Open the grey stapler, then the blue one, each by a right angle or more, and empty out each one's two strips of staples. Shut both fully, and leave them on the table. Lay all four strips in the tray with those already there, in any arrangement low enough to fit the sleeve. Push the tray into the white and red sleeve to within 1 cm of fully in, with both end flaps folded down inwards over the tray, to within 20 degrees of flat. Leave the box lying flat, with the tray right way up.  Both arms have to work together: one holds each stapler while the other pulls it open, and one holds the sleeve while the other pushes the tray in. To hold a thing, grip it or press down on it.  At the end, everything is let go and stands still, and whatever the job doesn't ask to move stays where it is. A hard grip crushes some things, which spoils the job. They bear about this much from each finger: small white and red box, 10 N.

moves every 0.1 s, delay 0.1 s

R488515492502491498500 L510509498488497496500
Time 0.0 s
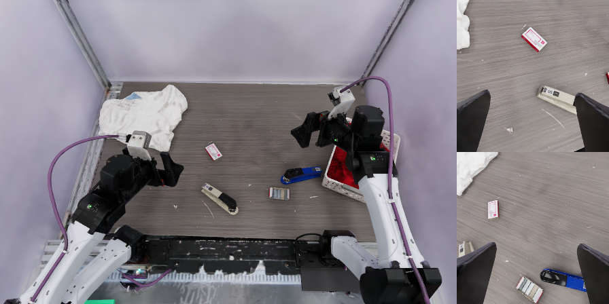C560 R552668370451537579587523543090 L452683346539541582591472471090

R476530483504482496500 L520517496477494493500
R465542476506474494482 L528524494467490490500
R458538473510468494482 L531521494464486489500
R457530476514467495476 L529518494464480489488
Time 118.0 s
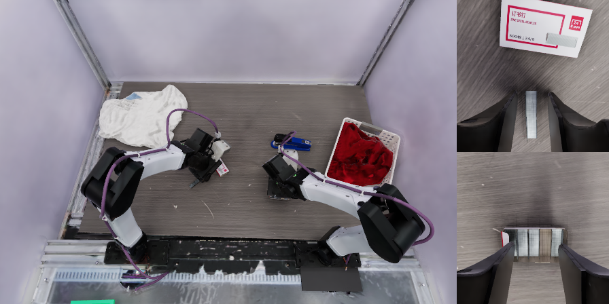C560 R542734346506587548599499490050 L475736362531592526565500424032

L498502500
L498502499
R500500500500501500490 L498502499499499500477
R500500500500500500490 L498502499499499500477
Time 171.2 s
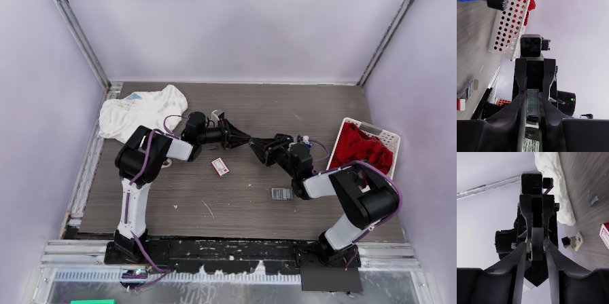C560 R517704381444520580495596472024 L515706383597513520507404528012

hold
hold
R501499500500499500485
R501500500500499500485
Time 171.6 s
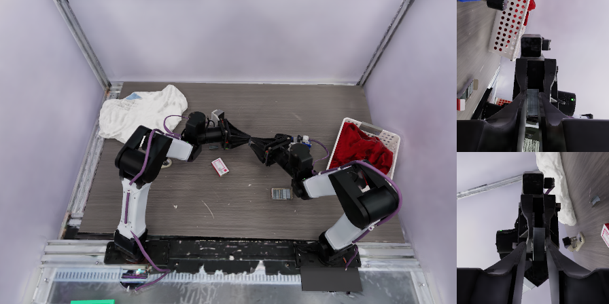C560 R517704381444519580495596473022 L515706383597513520507404528012

R501500500500500500489
hold
hold
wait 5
L499501499500500500518
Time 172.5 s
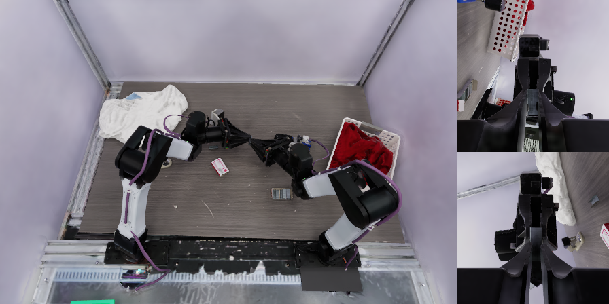C560 R517704381444520580495596473011 L515705384597512520506404527012

L499501499500500500518
L499501499500500500515
hold
hold
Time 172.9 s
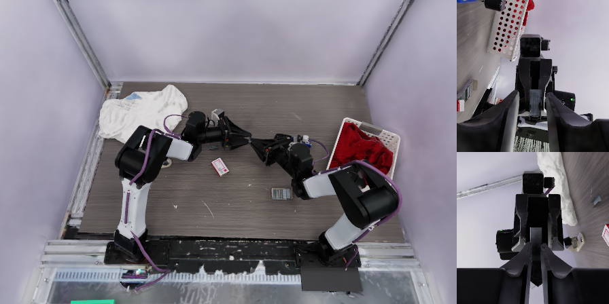C560 R517703381444519581494596474011 L515705384597512520506404527029

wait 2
R500502499 L484501503
L467501507
L459504509506504504500
L458505509513509509500
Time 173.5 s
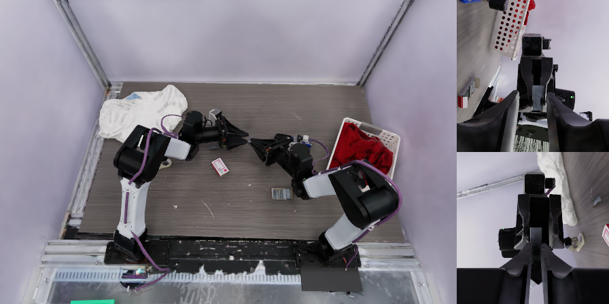C560 R517703381444519581494596474011 L511707385597513521507404527029

R508508490498496486500 L472506503521518514500
R517514480497492473500 L484504498526525518500
R522519470497488462500 L490503496529529520500
R524525465496485456500 L489510491529530522500
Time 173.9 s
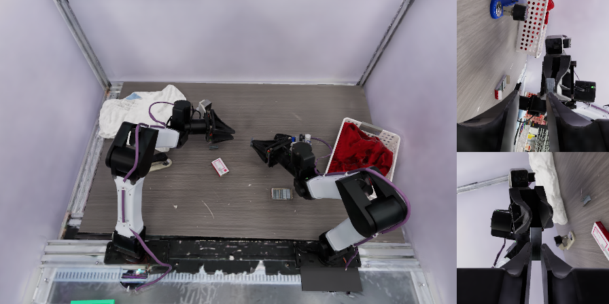C560 R520703378444525579506596474011 L501709391597521513521402506029

R521538460492483452500 L487520485526530524500
R521548456489483449500 L486529481524531526500
R525549454488483448500 L483534480523531527500
R529546454489484447500 L480534481524530529500
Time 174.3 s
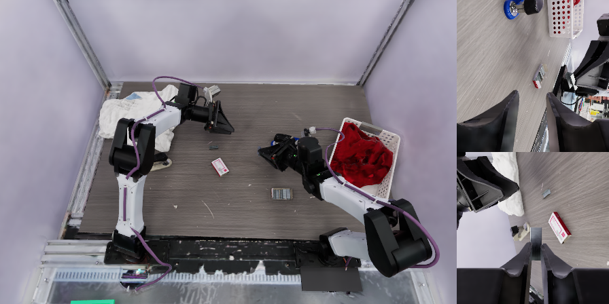C560 R525706370448546572546586478012 L499710394593538500535412467029

R531542454491484447500 L480530480525530529500
R535539455492485447500 L480526480525530528500
R537537456493485447500 L480524483525529528500
R540533459494486447500 L479523487525529528500
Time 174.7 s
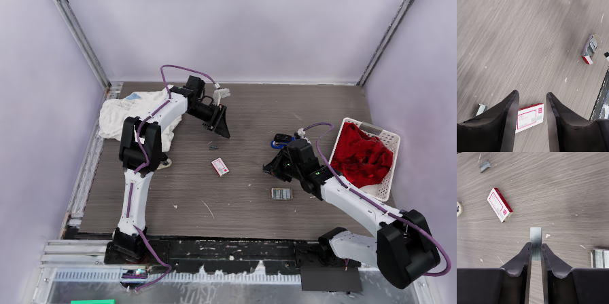C560 R530716356467573560585551486012 L495717393577563491540441430029

R541531463495487450500 L478522491526528528500
R541530466496489452500 L479521494527528527500
R535532477496494464500 L479519496527527527500
R528531487497497474500 L478516498528527527500
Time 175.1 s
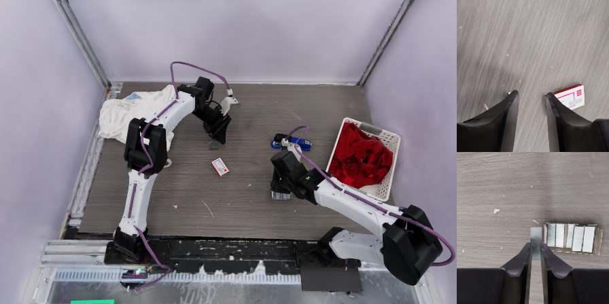C560 R535723347487583554598518497011 L491723393561579493531468411029

R523523495499501484500 L480515497524522523500
R519517495499501489500 L484510501521518517500
R514511496499501492500 L490497505516511510500
R510508497500500493500 L494489507512506505500
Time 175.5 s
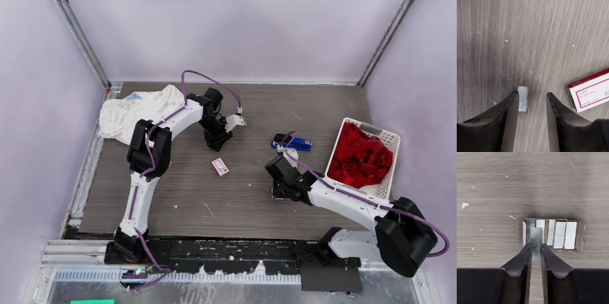C560 R539727345496585553600505499011 L487733391542591497514490402029

R510508496499500494500 L497485505508503502500
R510508496499500494500 L498483500505501501500
R509508496499500494500 L498483498503501501500
R507506496499500495500 L498483496
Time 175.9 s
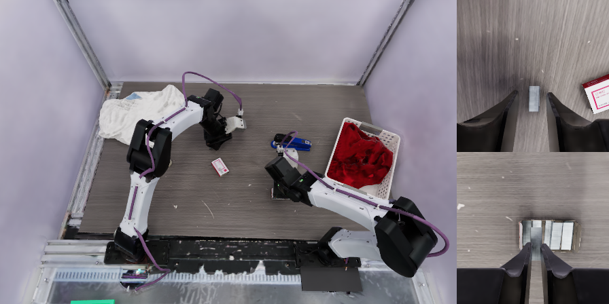C560 R540728345498584554600503498011 L486734394540592502511497401029

R504504497499500497500 L499485496
R502501498 L499490495
R502501498 L499498493
R501501498 L498504494497500501500
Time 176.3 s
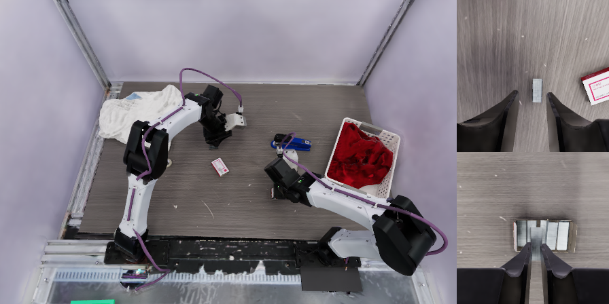C560 R541729345501584554600500499011 L486729394541591505510501401029

R501501498 L498505496
R501501498 L499504498
L499504499
L500503499
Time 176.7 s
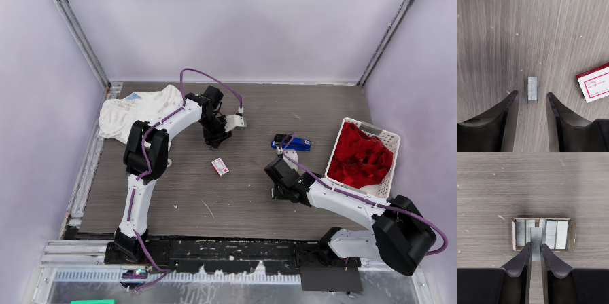C560 R541729344501585553600499499011 L485729393540592504510500401029

L500503500
L500503500
L500502501
L500502500
L500502500
L500502500
L500502501
L500502501
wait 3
R500502501499501501500 L499507502
R501504501 L498512503
R502504501499502501500 L498514504
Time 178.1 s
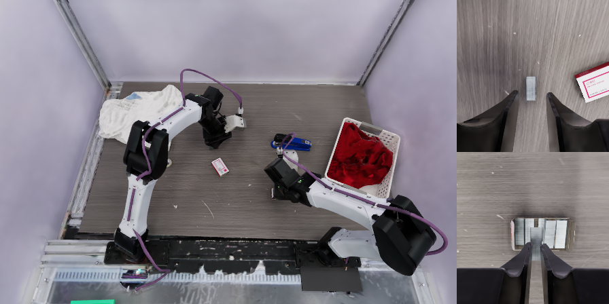C560 R542730344502585553600499499012 L485730393540592503510499401029

R501505501 L500514504
R499504502 L500514504
R498503503 L500513504
R497503504 L500512503
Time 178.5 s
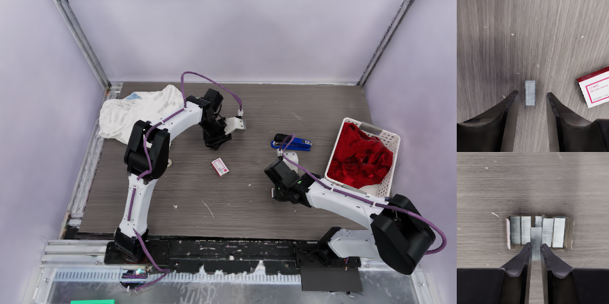C560 R543731343503586551600497499012 L485733393539592503510499401029

R496502505 L500513504
R497502505 L500512503
R497502504 L500509503
R497503504 L500507504
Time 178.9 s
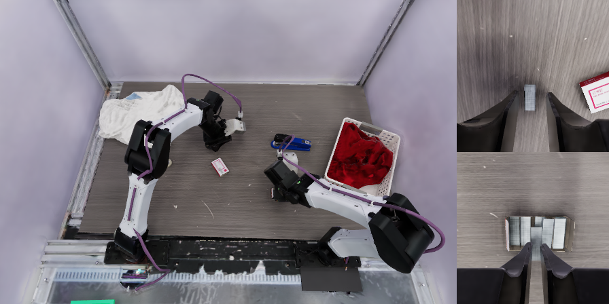C560 R543732343503586551600497499012 L485735393539592503510499401029

R497502505 L500505503
R497501505 L500505503
R497500505 L500505503
R497499505 L500504502
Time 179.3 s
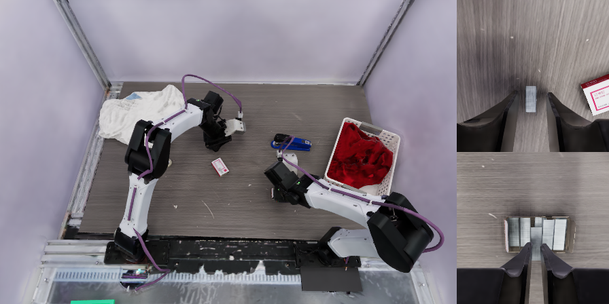C560 R543733343503586551600497499012 L485735393540592503510499401029

R497499504 L500503502
R497499504
R498499502
R498500502
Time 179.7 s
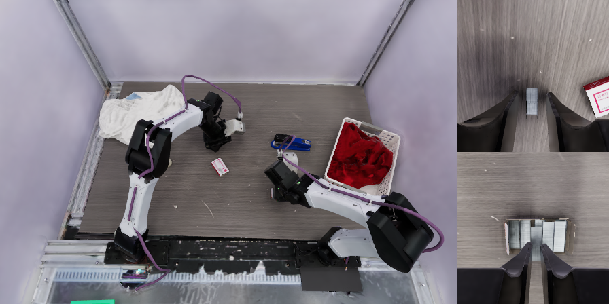C560 R542733344502585552600499498012 L485736393540592503510499400029

hold
hold
hold
R500496500 L500500501500499500479
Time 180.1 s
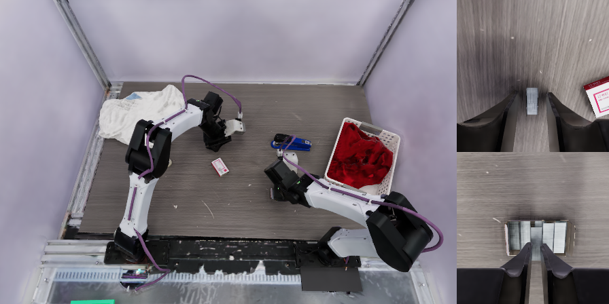C560 R542733344502585552600500497012 L485736393540592503510499400029

R500493500 L500500501500499500479
R498492500499499499500 L500500500500499501485
R495491499
R495492500500498500500
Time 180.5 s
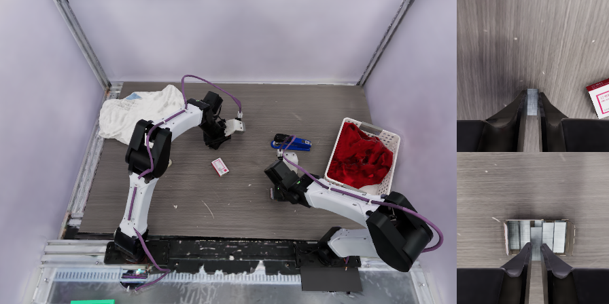C560 R542733344502586551600499497012 L485736394541591504510500400011

R495494501
R497498500
R497499500
R497500500
R497502500
R497502500
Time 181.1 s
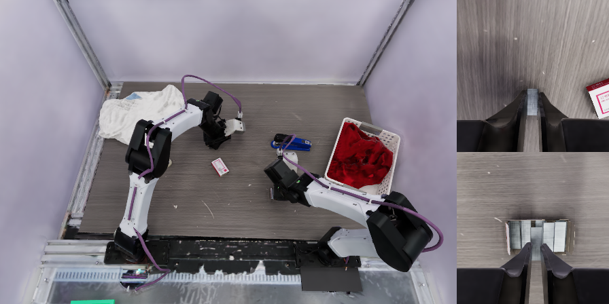C560 R541732344502586552600500497012 L485736394540591504510500400011

R498502499 L498500499
R499502498 L498500499
R499501498 L498500499
R499501498 L498500499
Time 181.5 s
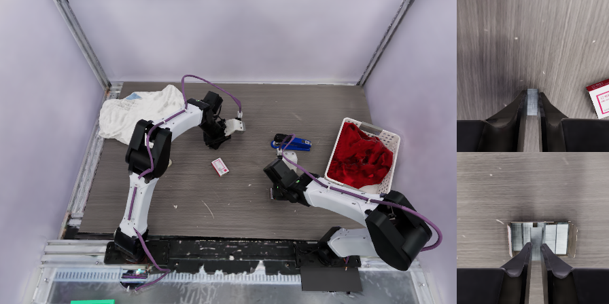C560 R541733345501586552600500497012 L485736394540591504511499401011

R499501498
R499501498
R499501498
hold
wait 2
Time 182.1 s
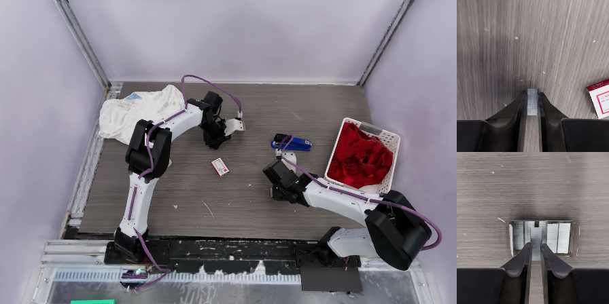C560 R541733344501586552600500498012 L485736394540592504511499401011

hold
R502500501
R504500503500501499500
R504500504
R504500505
R504499506
R504498507
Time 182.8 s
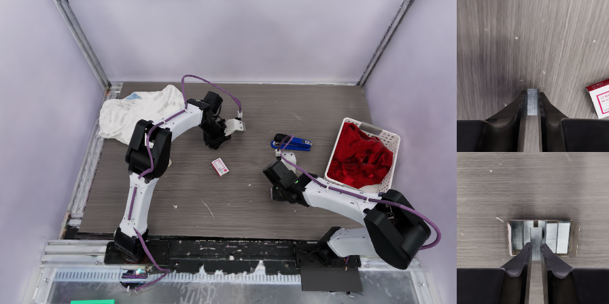C560 R541733344502586551600499498012 L485736394540592504511499401011

R503498506
R501498505
R500498504
R501498504
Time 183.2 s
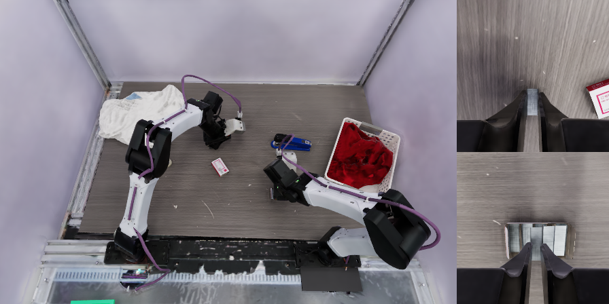C560 R542733345502586551600499498012 L485736394540592504511499401011

R501498504
R500498503
R500498502500500501506
R499498502500500501506
R499498502500500501505
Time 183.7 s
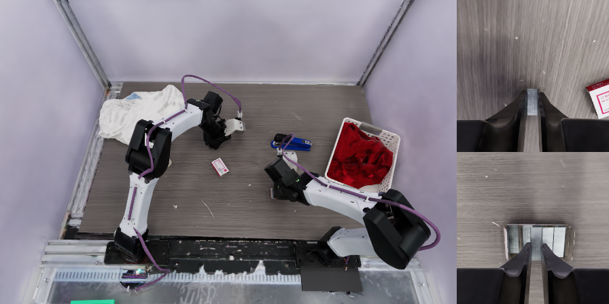C560 R542734345502586551600499498014 L485736394540592504511499401011

R498498502
R498498501
R498498502
R498498502
R499498502
R499491502
R499484501
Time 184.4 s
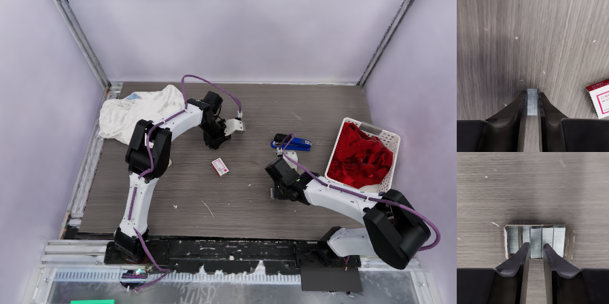C560 R542733346501586551600500498016 L485736394540592504511499401011

R500475500501500500513
R502470498500500499513
R504478495499500499510
R506489494498500498500
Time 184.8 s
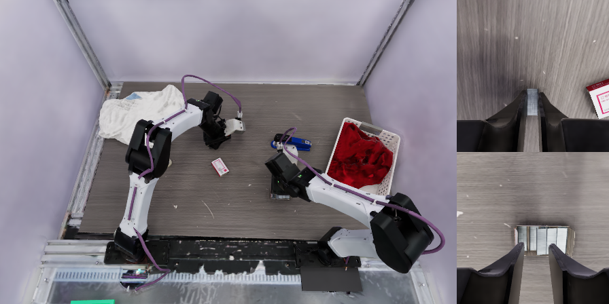C560 R540726348499585553600502498029 L485736394540592504511499401011

R508499491497500497500
R507502492497500497500
R505501494
R504500495
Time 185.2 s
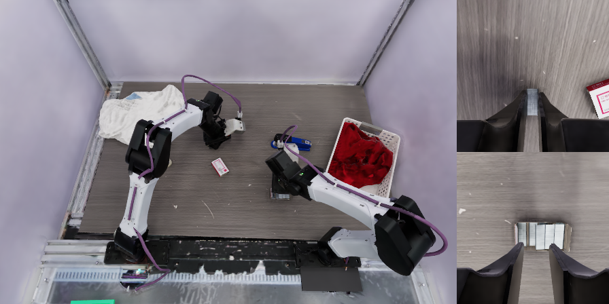C560 R541725347500585552600501498030 L485736394540592504511500401011

R503500496
R502499498
hold
hold
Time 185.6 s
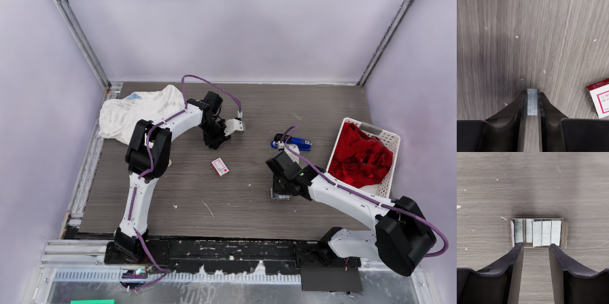C560 R542725346501586551600500498030 L485736394540592504511500401011

hold
hold
R497494509502505512500 L500486500499499499500
R493489518503509525500 L501472500498499498500
R489484527504513536500 L506466498490491492500
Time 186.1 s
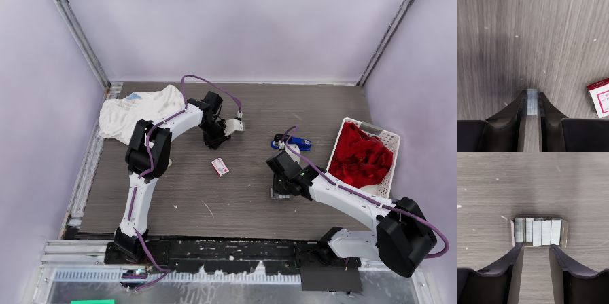C560 R542724347499586551600503496030 L484736393539592503511499401011

R483484528504513542500 L515460499483485485500
R477486527503511545500 L523461502478478477500
R474485527504510547500 L525470498472475474500
R473482528505510548500 L526481491467474473500
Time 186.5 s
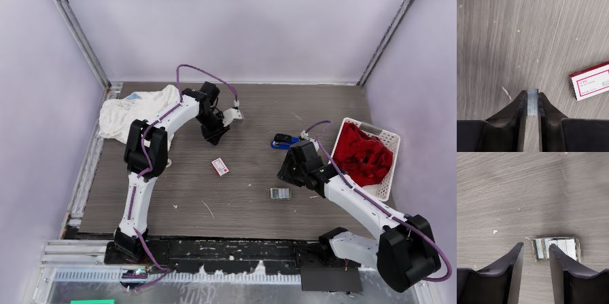C560 R542719356480580557590538479030 L485726393546589498524486404011

R472477530507510549500 L528483488465474472500
R471473531508510549500 L532478490466473471500
R473471533508510549500 L533472494468473470500
R474470533508510549500 L532473496468473469500
